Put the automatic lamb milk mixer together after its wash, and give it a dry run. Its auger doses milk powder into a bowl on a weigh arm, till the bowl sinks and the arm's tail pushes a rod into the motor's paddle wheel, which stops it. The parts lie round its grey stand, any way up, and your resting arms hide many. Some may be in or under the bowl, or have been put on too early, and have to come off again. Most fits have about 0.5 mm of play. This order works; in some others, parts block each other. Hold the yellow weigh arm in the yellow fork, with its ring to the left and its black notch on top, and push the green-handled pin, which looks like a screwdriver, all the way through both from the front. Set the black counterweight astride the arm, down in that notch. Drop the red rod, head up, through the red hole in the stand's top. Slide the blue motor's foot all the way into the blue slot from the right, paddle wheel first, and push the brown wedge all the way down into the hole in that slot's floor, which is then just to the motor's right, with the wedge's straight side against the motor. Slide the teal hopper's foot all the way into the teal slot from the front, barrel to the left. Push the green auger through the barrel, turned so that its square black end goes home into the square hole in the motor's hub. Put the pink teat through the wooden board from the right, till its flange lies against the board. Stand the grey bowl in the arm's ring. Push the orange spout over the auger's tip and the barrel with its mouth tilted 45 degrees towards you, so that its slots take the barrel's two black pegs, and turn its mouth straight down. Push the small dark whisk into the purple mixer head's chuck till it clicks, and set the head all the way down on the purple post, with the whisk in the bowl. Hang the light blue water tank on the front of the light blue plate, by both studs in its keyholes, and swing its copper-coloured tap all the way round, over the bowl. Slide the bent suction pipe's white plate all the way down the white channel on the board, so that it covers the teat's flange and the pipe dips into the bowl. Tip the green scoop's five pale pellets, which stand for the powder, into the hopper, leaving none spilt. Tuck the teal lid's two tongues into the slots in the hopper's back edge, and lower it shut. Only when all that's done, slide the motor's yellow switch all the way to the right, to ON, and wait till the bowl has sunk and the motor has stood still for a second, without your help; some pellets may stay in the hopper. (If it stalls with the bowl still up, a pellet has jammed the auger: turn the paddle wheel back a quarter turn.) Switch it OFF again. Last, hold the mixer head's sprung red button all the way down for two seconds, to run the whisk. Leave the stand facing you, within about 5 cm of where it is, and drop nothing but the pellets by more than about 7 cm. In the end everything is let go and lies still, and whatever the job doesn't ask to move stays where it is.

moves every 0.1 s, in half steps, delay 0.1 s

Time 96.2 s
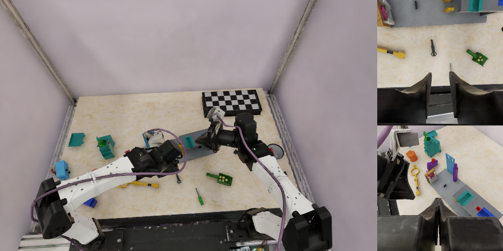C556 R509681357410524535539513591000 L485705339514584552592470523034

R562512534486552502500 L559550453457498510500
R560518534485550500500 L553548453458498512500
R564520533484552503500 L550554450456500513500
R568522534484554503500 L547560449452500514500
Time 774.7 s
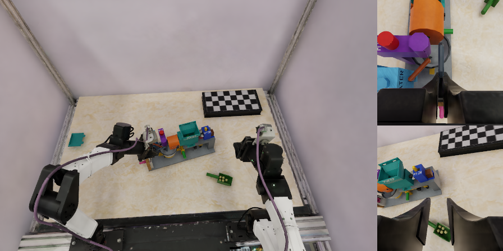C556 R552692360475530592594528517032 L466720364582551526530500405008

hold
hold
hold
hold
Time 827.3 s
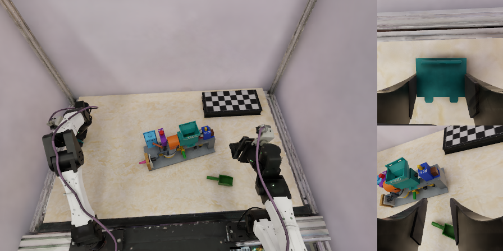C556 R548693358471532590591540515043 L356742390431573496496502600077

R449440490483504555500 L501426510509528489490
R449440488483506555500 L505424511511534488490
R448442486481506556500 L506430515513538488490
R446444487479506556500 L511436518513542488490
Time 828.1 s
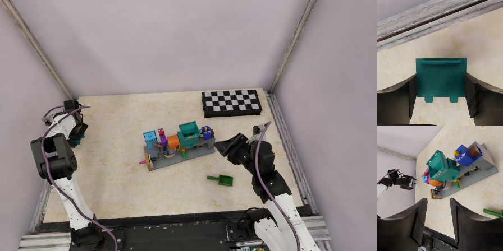C556 R530685352455533583560580501043 L360735387446583514528502596077

R454440505483508555500 L533428526522556491490
R454438514483510557500 L539428526523558493490
R456434519486510558500 L545432524523560493490
R457436525488510560500 L551432525524562495490
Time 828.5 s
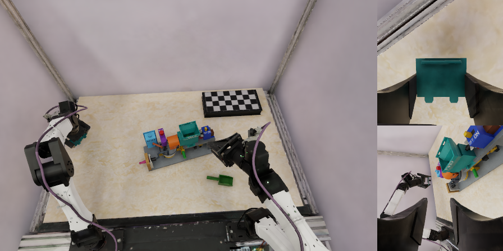C556 R521683351448533579540591488043 L365731387457586529550496586077

R459442531488510560500 L557432525526562497490
R461454538488510560500 L561432522526562497490
R461468545486508558500 L563430523529562498490
R475476536492506544500 L567428524529564500490
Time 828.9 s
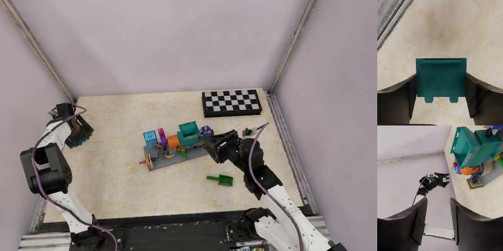C556 R514679354443527578515596478043 L372728386472586541571490570077

R486470525498504530500 L569430523532564501490
R495464510506502519500 L575430522532564501490
R499458504510502514500 L581430522534564503490
R499466502511500509500 L588430522536564502490
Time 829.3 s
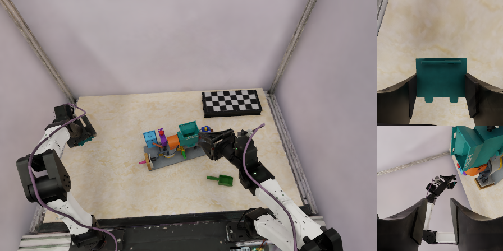C556 R512681358443526578503596470043 L380723384486584552586484549077

R499472502508500506500 L590430522537564504490
R500478500507500504500 L589430520538564503490
R500486500 L589428520538564503490
R500488500 L592430517541564505490
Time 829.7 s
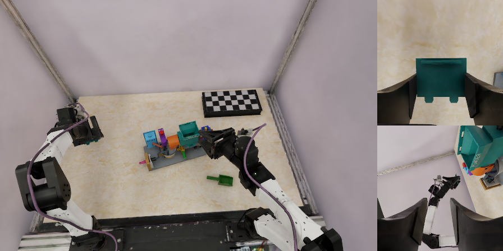C556 R512678358442522579500596473043 L390719383502579561595480523077

R500494500 L594430516541564505490
L598430513543564504490
L600430513543562504490
L599430511545562505490
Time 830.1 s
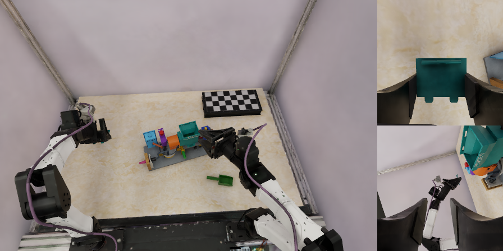C556 R512677358442520579499597475043 L402715382518573566598480495077

L601430510545562505490
L600428508547560505490
L602428508549560504490
L603428503549558504490
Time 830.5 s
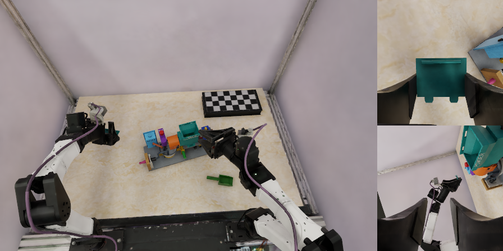C556 R512677358442520579499597475043 L414711381534565568594485469077

L603428503551558504490
L602426501551558504490
L602428501552558501490
L604428499552558501490
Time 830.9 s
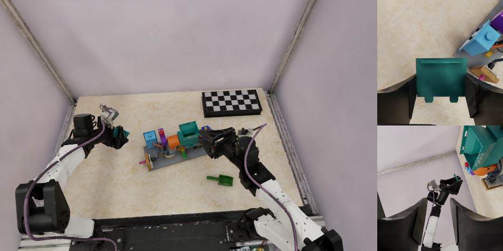C556 R512677358442520579499597475043 L426708379548556567584493445077

L603428497554556501490
L604426492556556500490
L604424490556556500490
L604422490558554500490
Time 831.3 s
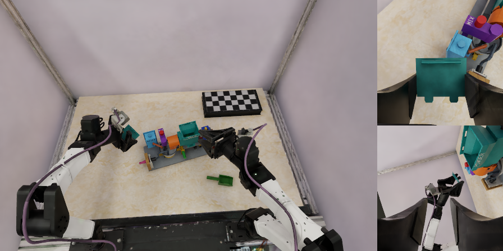C556 R512677358442520579499597475043 L439704378563547562569505427077

L604422490558554500490
L602424487558552500490
L599426483560552497490
L597426484560550497490
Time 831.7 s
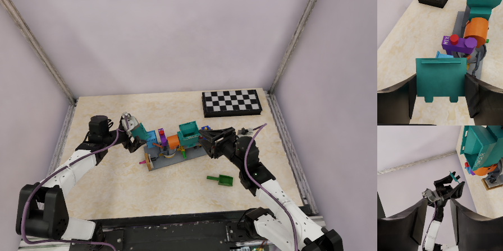C556 R512677358442520579499597475043 L451700376575537555551521416077

L597430482559550495490
L597430482559550495490
L596436480559550495490
L596446478557548496490
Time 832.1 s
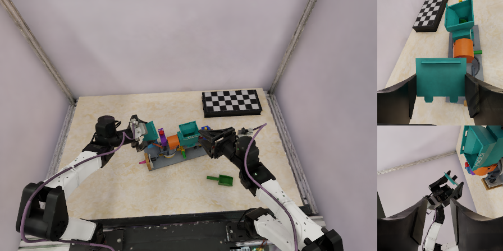C556 R512677358442520579499597474043 L463693375585527546533540415077

L594448479557548494490
L591446477557548494490
L591442477558546491490
L589436478560546491490
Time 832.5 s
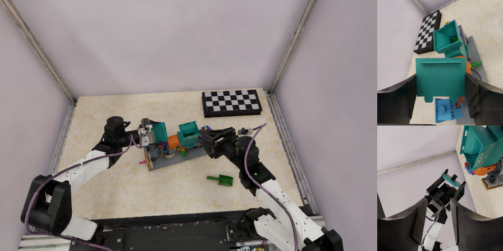C556 R512677358442520579499597475043 L475692372593519533517556419077

L589426478563546488490
L588420480565546487490
L586418479564544485490
L581420478564542485490
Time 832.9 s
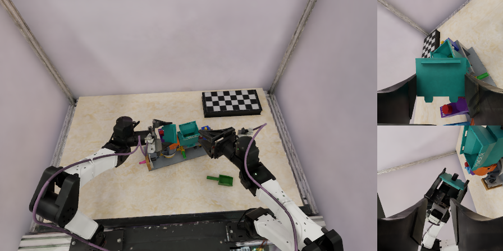C556 R512677358442520579499597475043 L486689370598512518504571430077

L578426475562542484490
L556436479549532488490
L552440478546530486490
L546442478542528488490
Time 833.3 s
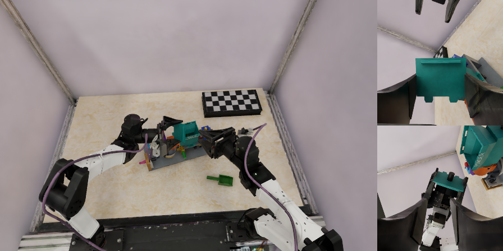C556 R512677358442520579499597475043 L495685369600507505497584446077

L544446481538526487490
L542452479534524488490
L537454479530522489490
L536454479530520489490
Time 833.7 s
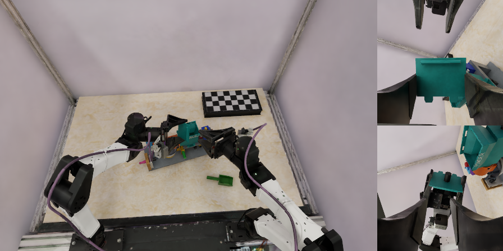C556 R512677358442520579499597475043 L499682368600504498496590457077

L532456482526518490490
L530458483526518490490
L530460483524518491490
L532460482524518491490
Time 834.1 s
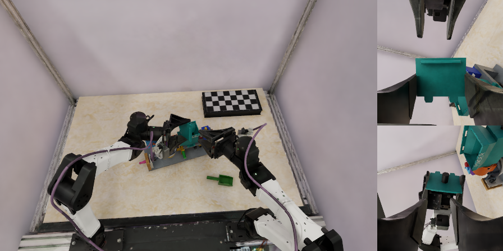C556 R512677358442520579499597475043 L502681368600502493496593464077

L530462481522518491490
L524464483519514492490
L518468484515512494490
L516470485513510494490
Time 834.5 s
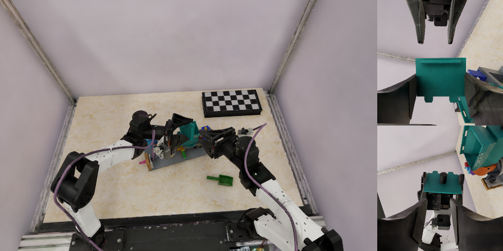C556 R512677358442520579499597475043 L504680367599501489495595469077

L514470485511510495490
L514470485510510493490
L513474488509508495490
L508484491505504496490
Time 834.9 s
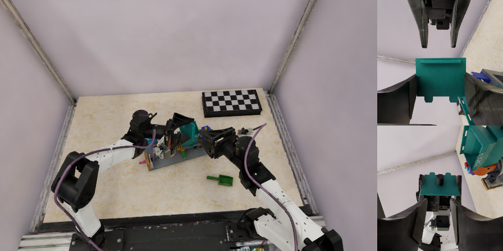C556 R512677358442520579499597475043 L505677366599500487496596473077

L503494497
hold
hold
hold
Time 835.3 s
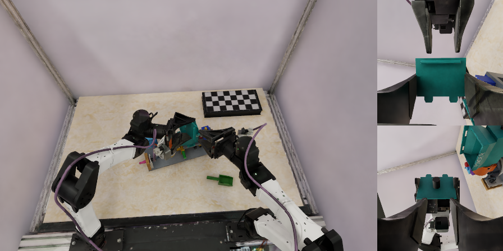C556 R512677358442520579499597475043 L506675365599499485497597476077

hold
R491500511
R483500520502498499500
R476500526
R474496526505498503500
R478490523507500504500
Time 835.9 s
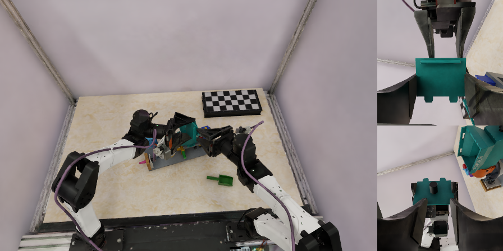C556 R510679361442523578501596472043 L506675365599499485497597475077

R481482522509500504500
R489480518509502504500
R488482516509502504500
R487484514507502504500
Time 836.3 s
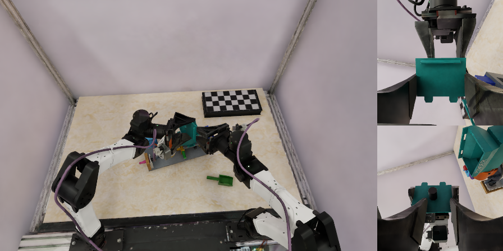C556 R507679364441523578501596473043 L506675365599499485497597475077

R487488514507500504500
R486488515507500502500
R487488514507500504500
R491486511507502502500
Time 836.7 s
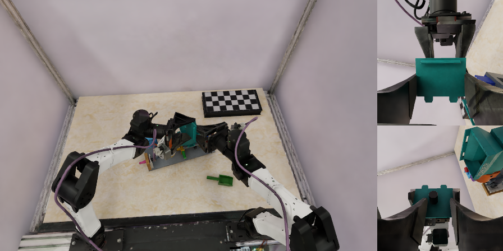C556 R506680365441522578501596473043 L506675365599499485497597475077

R494486508505502503500
R495486506505502503500
R495486504505500503500
R494490502
